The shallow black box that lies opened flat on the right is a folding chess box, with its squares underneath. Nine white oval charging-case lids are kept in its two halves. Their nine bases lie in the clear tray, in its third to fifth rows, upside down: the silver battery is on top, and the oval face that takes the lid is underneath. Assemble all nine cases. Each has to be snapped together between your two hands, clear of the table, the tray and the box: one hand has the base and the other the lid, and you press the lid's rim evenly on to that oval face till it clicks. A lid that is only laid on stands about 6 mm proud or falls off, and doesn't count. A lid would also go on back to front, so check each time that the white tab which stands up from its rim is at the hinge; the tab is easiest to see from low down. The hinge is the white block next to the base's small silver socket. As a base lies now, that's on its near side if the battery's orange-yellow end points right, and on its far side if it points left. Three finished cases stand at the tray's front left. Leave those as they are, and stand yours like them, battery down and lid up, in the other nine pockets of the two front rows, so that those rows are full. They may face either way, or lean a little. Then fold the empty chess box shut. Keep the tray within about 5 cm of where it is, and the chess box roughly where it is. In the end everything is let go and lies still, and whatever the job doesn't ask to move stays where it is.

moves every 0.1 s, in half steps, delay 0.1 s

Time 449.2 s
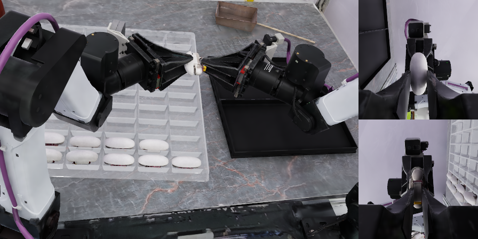C550 R533636397412503547502600498013 L526637398576501565501400501023

R461494436500468502490 L552496450500530498490
R464494441500470502490 L547496453500530498490
R464494441500470502490 L545496454500528498490
R474496458498478502490 L534498466500522500490
R480498469498484502490 L524498476500516500490
R483498476498488502490 L519500480500512500490
R489500483498492502490 L513500486500510500490
R492500490498494502490 L508500490500506500490
R495500495498496502490 L505502495498504500490
R498502500496500501490 L500502498498502500490
R500502500
R503502503496502501490 L496502501498500500490
R505502505 L493502505498498500490
R505502505 L493502503
R505502503 L493502503
R504502501 L496502499
R502502500 L496502499498502500490
R502502500496498501490 L497502497
R500502498 L498502498
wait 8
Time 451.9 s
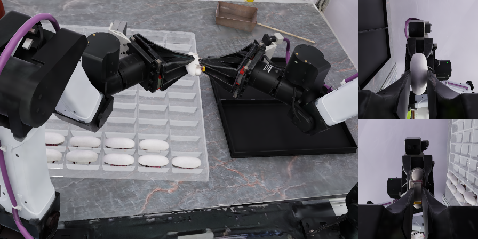C550 R533636396411502547502600499013 L526637397577501564501400501023

L501502496
hold
hold
hold
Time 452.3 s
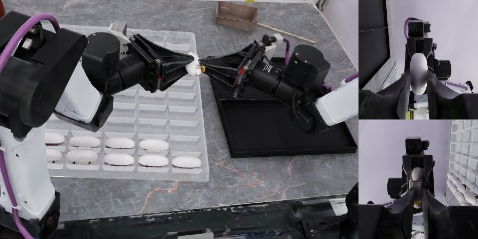C550 R533636396411502546502600498013 L526637397577502564501400502023

hold
R494500490504496499490 L508500491498506500490
R487498483506492499490 L516500485496508499490
R486498479510490500490 L518498483494510499490
R485496476512488501490 L520498482490512498490
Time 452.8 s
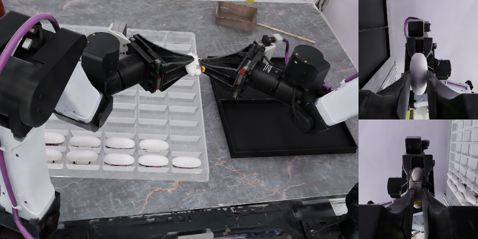C550 R532636396411502546502600498012 L526637397577502564501400502023

R482494471508486502490 L525496477496514499490
R477490464504482501490 L530492474502516498490
R474486460500480500490 L533490468511520498490
R471484453494476499490 L538488465516522499490
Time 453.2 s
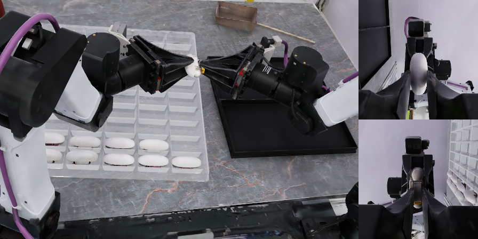C550 R532637396411503546501600497013 L526638397577503564501400504023

R468484448496474499490 L541488460515526499490
R464482441498470500490 L547486455515528499490
R463480443504470501490 L545484454511526498490
R463480443508470502490 L545484454506526499490
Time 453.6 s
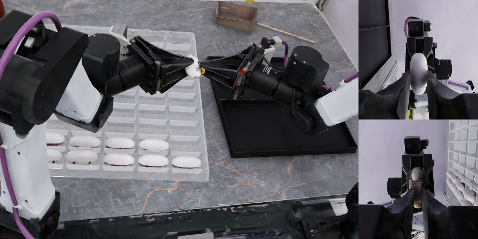C550 R533638396411504546502600495013 L526638397577503563501400503023

R472482459508478502490 L532484468506518499490
R480484471508486502490 L523486478504512499490
R483484476508488502490 L518486481504510499490
R487486483506492501490 L513488486504506499490
R492486490506496501490 L508488491504504499490
R495488495506498501490 L503488497504502499490
R498488500506500501490 L500488500504498499490
R500488500506500501490 L498488500
R501488504506502501490 L495490503
R504490509506504501490 L490490506504496499490
R505490507506504501490 L493490505504496499490
R503490507506504501490 L496490501
R502490502506502501490 L496490501
R502488502506500501490 L498490500
R500488500506500501490 L498490500504498499490
R498488500506500501490 L500488498
R498488500506500501490 L498490500
R500488500506500501490 L498490500
R500488500506500501490 L496490501
R500488502506500501490 L496490501
R500488500506500501490 L496490501
R500488500506500501490 L498490500
R500490500 L498490500
R500490500 L496490501
R500492502 L498492500
R500494500 L498496500
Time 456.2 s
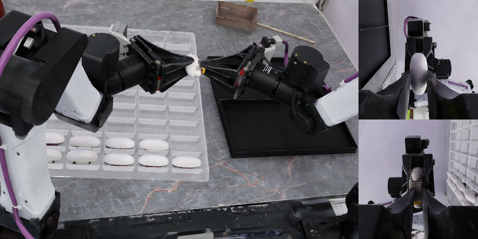C550 R533637396411503546501600496012 L526638397577502563501400502023

hold
hold
hold
L498502502
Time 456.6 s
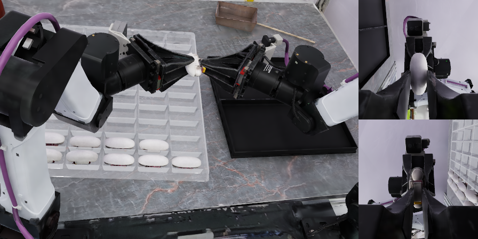C550 R533636396411502545501600498012 L526637397577501563500400501022

R499502504 L498504502
R499502504 L497504503
L499504504
L499504504
L500502502
L499502504
L499504504
L500504502
hold
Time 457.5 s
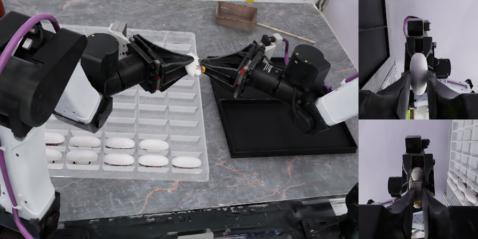C550 R532636396411502545502600498012 L526637397577501564500400501022

hold
R500502500498500500520
R500502500498500500520
R500502500498500500519
L503502497
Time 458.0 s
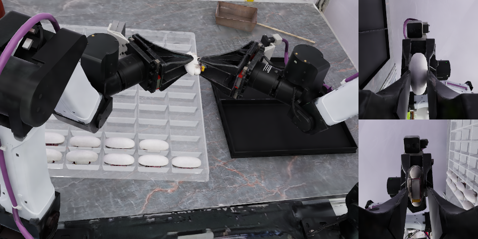C550 R532637396411504545502600497030 L526637398576501565500400501022

R500496500 L503502495500506502490
R500494500 L503502495500506502490
R500494500 L503502495
R513494507 L497502497500506502490
R526494514 L487502501502508502490
